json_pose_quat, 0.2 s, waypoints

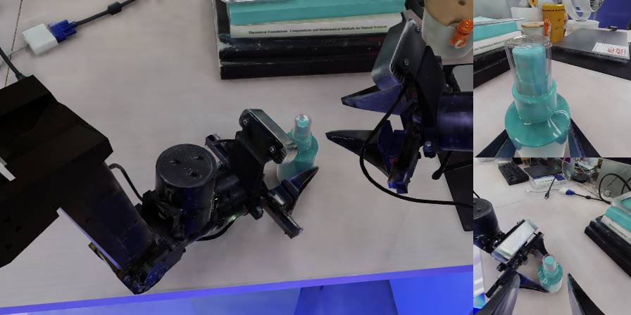R 308 -124 150, 41 80 -43, 88 -47 -3, 49. L 335 -84 41, 54 -82 -19, -84 -55 0, 45. Camera -39 19 617, 55 -4 -83, -7 -100 0
{"right": {"position": [0.308, -0.124, 0.150], "rotation": [0.285, -0.728, -0.431, -0.450], "gripper": 0.049}, "left": {"position": [0.335, -0.084, 0.041], "rotation": [0.303, 0.680, -0.367, 0.559], "gripper": 0.045}}

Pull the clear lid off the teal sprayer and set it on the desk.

{"right": {"position": [0.312, -0.126, 0.150], "rotation": [0.280, -0.732, -0.424, -0.453], "gripper": 0.048}, "left": {"gripper": 0.000}}
